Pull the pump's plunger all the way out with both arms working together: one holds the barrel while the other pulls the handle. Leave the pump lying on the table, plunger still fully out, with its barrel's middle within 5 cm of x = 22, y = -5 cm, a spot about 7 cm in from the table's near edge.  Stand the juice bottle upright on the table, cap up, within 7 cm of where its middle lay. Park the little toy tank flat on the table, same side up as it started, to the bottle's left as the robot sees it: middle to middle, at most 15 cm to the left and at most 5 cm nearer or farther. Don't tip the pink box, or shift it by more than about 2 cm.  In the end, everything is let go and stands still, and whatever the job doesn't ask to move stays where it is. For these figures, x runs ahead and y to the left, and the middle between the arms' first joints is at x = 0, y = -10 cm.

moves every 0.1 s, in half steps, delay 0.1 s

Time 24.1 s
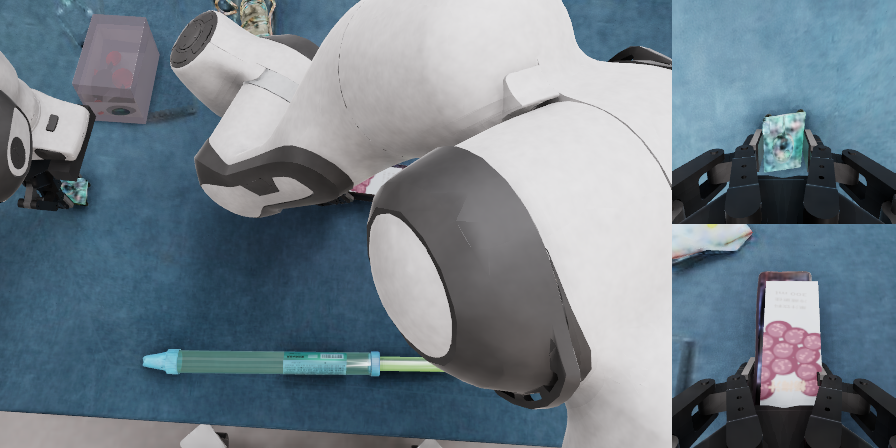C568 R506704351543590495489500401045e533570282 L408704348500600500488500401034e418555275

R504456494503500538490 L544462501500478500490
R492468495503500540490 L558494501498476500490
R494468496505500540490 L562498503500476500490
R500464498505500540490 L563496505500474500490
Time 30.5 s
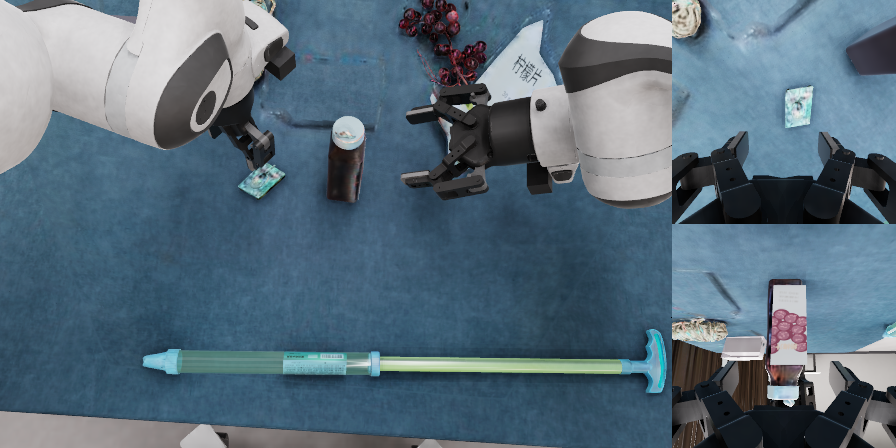C568 R523678349413547510488500401080e604574255 L469685353500600501574501433062e436551266

hold
hold
hold
hold
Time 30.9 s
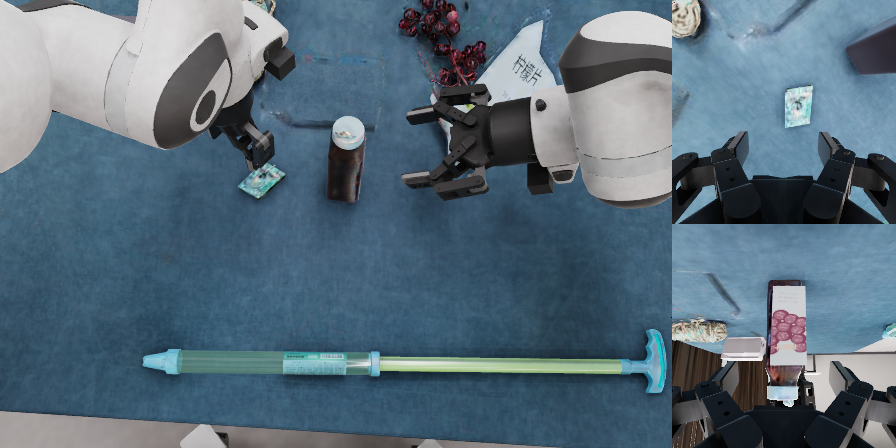C568 R523678349413548510488499401080e604574255 L469685353500600500574500433062e436551266

hold
hold
hold
hold
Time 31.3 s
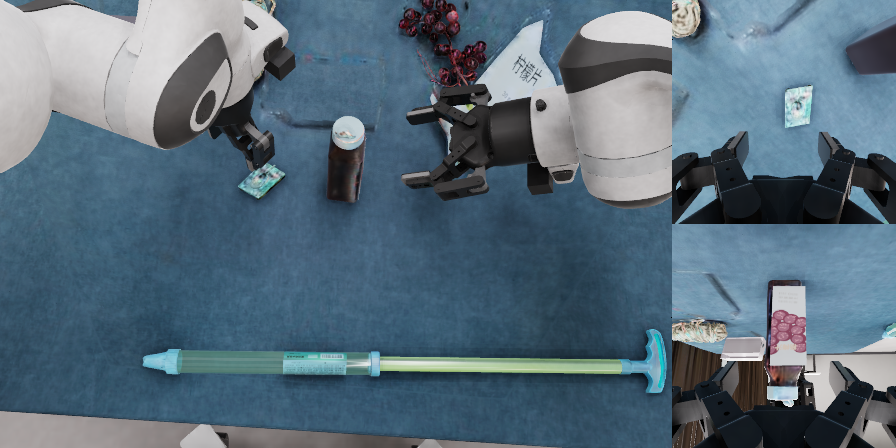C568 R523678349413548510488499401080e604574255 L469685353500600500574500433062e436551266

hold
hold
hold
hold
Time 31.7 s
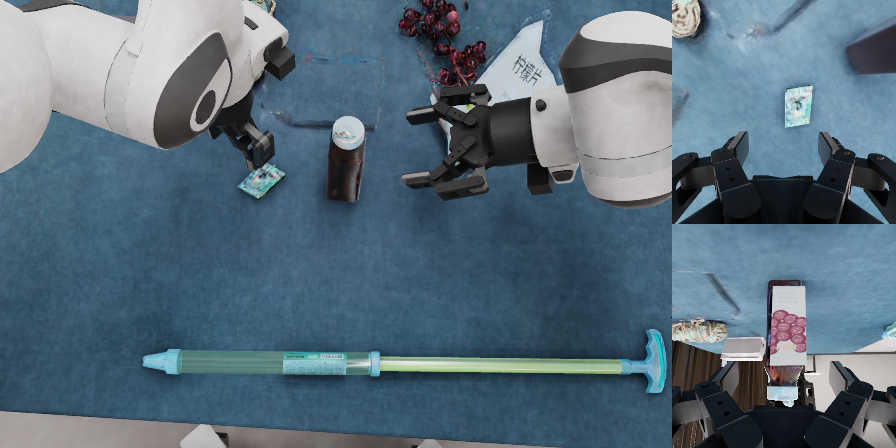C568 R523678349413548510488499401080e604574255 L469685353500600500574500433062e436551266

done
